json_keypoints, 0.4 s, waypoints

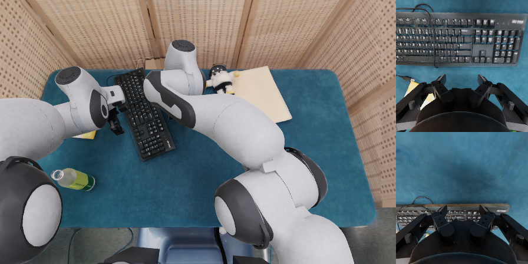R 641 166 60, -16 26 -95, -88 -47 2, 81. L 567 352 58, 3 -6 -100, -88 -47 1, 85. Camera 241 4 854, 36 3 -93, 8 -100 0
{"right": {"points": [660.6, 134.8, 173.8, 685.9, 189.7, 58.5, 596.9, 142.1, 60.5]}, "left": {"points": [563.9, 360.1, 177.5, 521.0, 327.7, 58.2, 613.3, 377.2, 57.5]}}

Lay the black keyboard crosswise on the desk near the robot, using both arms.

{"right": {"points": [659.8, 134.9, 138.3, 686.0, 191.0, 23.8, 597.0, 143.3, 24.6]}, "left": {"points": [564.5, 358.3, 143.3, 521.4, 325.8, 23.9, 614.0, 375.3, 23.2]}}
